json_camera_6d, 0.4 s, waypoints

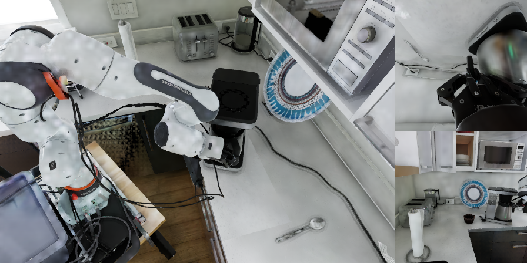R 138 92 844, 70 25 67, -33 -71 62, 18. Camera 873, 0 -62 -79
{"arm": {"position": [0.138, 0.092, 0.844], "rotation": [-0.631, 0.655, 0.415, -0.334, -0.713, 0.617], "gripper": 0.018}}

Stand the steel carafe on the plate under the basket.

{"arm": {"position": [0.143, 0.091, 0.847], "rotation": [-0.629, 0.658, 0.415, -0.332, -0.709, 0.622], "gripper": 0.000}}
